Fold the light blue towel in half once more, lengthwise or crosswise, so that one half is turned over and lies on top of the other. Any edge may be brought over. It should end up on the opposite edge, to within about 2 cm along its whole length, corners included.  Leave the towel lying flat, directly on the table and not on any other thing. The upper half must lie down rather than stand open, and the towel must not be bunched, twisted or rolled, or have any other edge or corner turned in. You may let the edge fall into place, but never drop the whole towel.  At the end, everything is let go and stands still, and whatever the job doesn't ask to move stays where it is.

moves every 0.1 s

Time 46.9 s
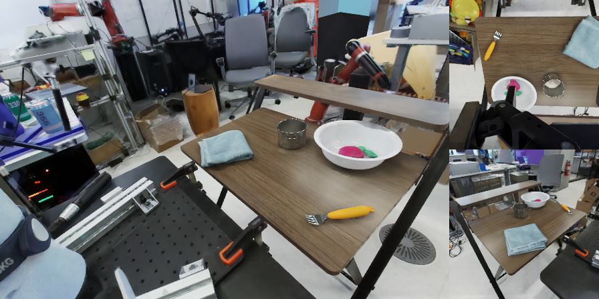C533 R494486351517598506440505580087e389424271

R499514505503501502500
R497529509506503504500
R497540514508504505500
R497546516510505506491
R496548517510506506491
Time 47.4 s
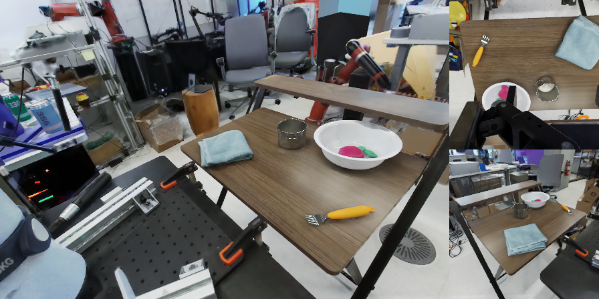C533 R493497354512598512442497582082e390423272

R496547518511506507493
R495546518511506507496
R495545518511506506500
R495545518511506506500
R495545518511506506500
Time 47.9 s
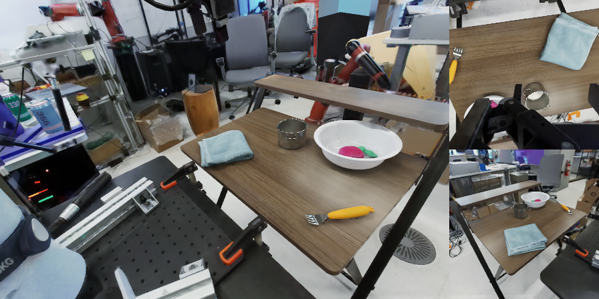C533 R491515360505597523449482585074e396421274

R495545518511505506500
R496545518510504506500
R497546518510504506491
R498546518510504506491
R499547517510503506493
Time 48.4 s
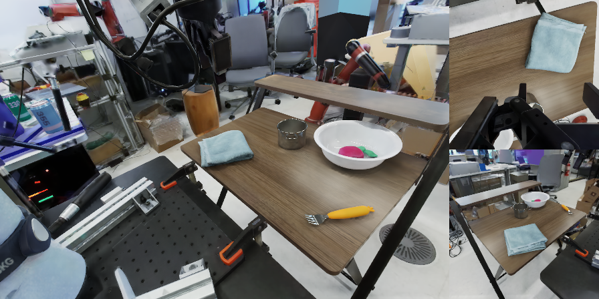C533 R489532366499594535458468585064e406419278

R499547517510503505496
R500548516510503505500
R500548516509504505500
R501548515509504504500
R502548515508504504500
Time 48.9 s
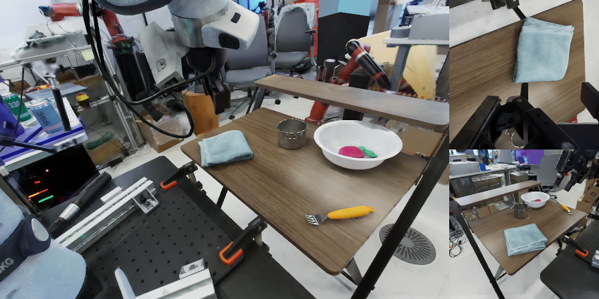C533 R486549372493587548468452582060e420418288

R504548516508503504500
R507547518508503503491
R509548519508503503491
R508548521508503504493
R508549521508503504496
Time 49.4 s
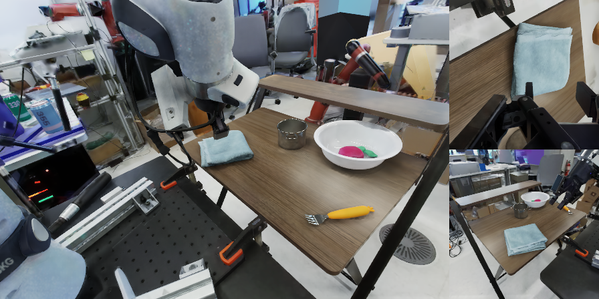C533 R483566377490581558477441578051e431422306

R508550521508503504500
R509547520508503503500
R510537515507502502500
R511531513506502501496
R510525512506502501500
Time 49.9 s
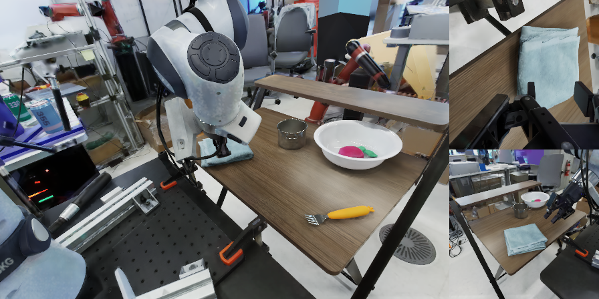C533 R483581381487575564484434574045e440429322

R508521512506502501500
R507519511505502501500
R506516510504501500500
R506514510504501500500
R505511509504501500500
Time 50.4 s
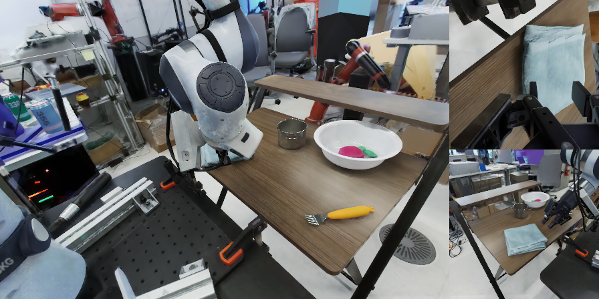C533 R483588384487572568487431571043e444434328

R505510508504501500500
R505510508504501499500
R505509507504501499500
R505507506503500499500
R506504505
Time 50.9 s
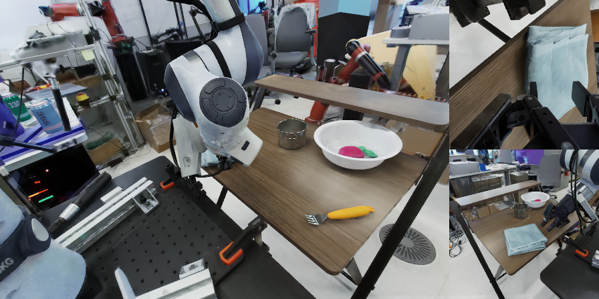C533 R483591385486571569489429570043e446437331

R506501505
R506499505
R505499505
R504499505
R504500503
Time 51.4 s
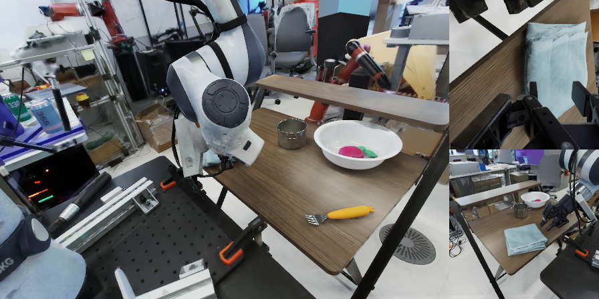C533 R484591386487570570488429569043e447438331

R503500502
hold
hold
hold
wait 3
R503510500505500501500
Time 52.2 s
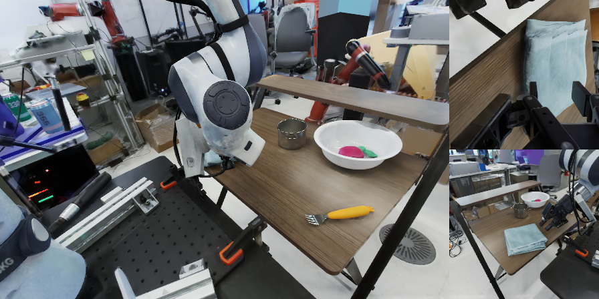C533 R484591386487569571488428568043e448439332

R506518501509500502500
R508523499510500502500
R508525501507500501500
R504523505503500500500
R501516509
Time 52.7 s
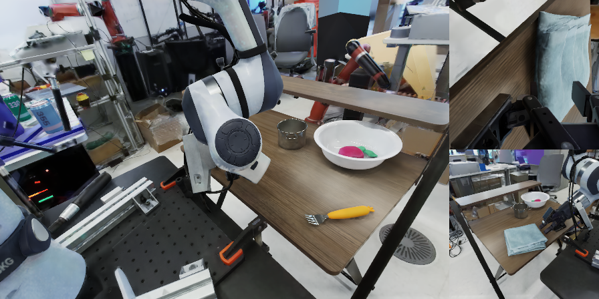C533 R486598386487562578490421561043e455445335

R498510513500499500494
R497506512500499500494
R498504511500499500495
R498504507
R498506504499500500482
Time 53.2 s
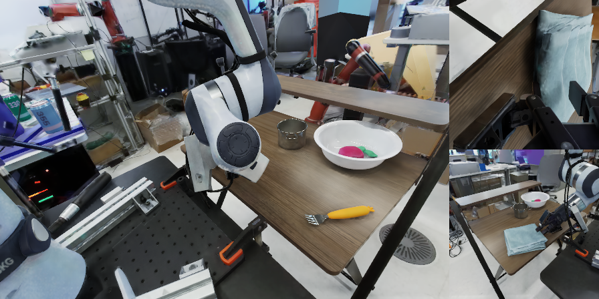C533 R486600390486561578489421560036e456448337

R499508501499500500482
R498508500499500500484
R498506500499499500475
R498504500499499500482
R499502501499499500484
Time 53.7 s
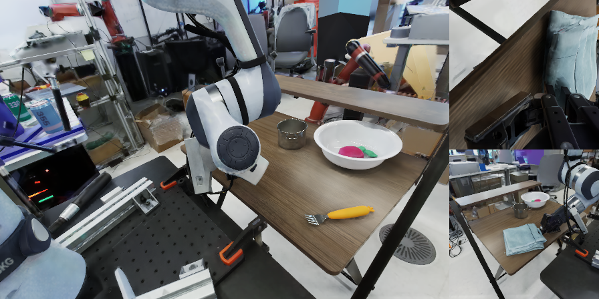C533 R486602390487561578489421560010e456449338

R499501501499499500491
R498501500499499500491
R498501500499500500491
R498501500
hold
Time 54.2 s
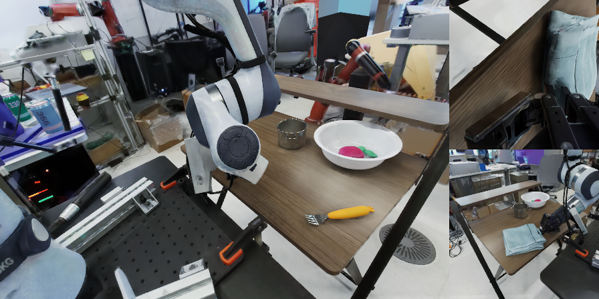C533 R485602391486561578489421560010e456449338

hold
R500501498
R501501498
R501500497
R501500497
R501500498
R500500498
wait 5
R499491501492500499491
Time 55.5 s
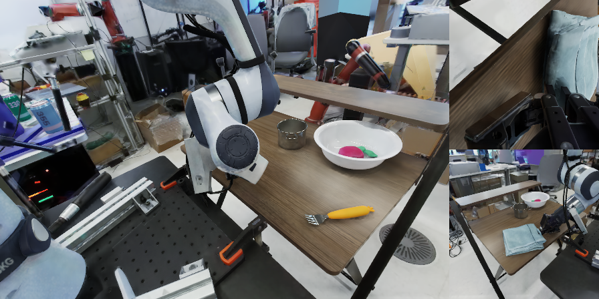C533 R486602391487562577489422561010e454449339

R499482503484500498491
R498473507478499497491
R495465511476498497491
R494460516476498496491
R496461519476499496491
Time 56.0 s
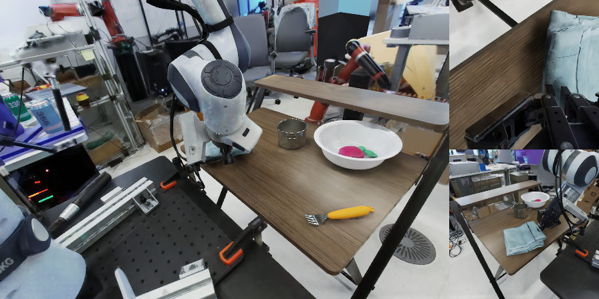C533 R485595391490583554486445582010e443440338

R496464521477499496491
R496469522477499496491
R497476521479499496491
R497483517484500497491
R498485516483500497491
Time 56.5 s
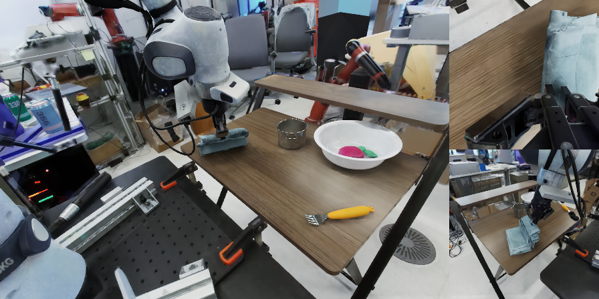C533 R484586398496596528483472594010e431435337

R498486516480500497491
R498485519476500497491
R495487522474501498491
R496492522472501497491
R500498521470500496491
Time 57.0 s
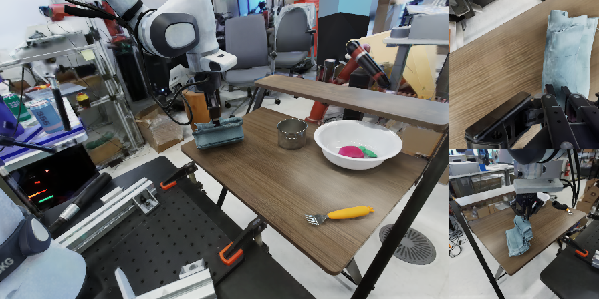C533 R480578407500600502482498598010e420437341

R504502520469498495491
R507505519469496494491
R509507517469494493491
R509509515469492492491
R509509514469491491491
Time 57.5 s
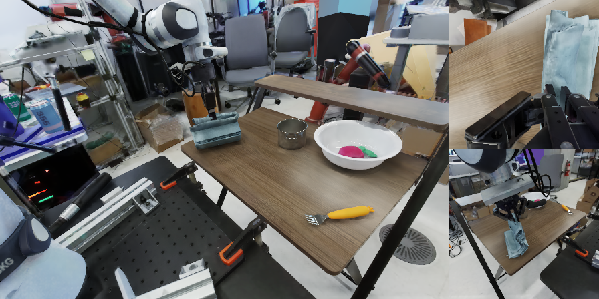C533 R478578415506596471477530593010e414449354

R507509513470489490491
R505510512470488490491
R503511511471487490491
R502511510472486489491
R501511508473486488491
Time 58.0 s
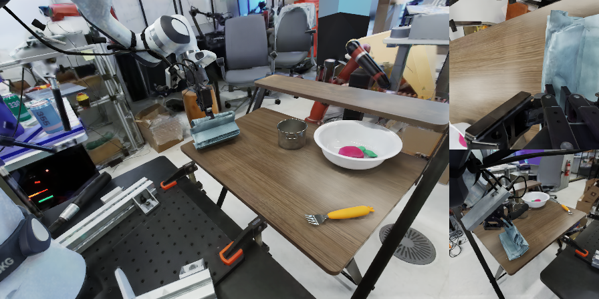C533 R475581421524582447467558575010e409468364

R500511507473487487491
R499511505474487486491
R499512505474487486491
R500512503475487485491
R500512502477488485491
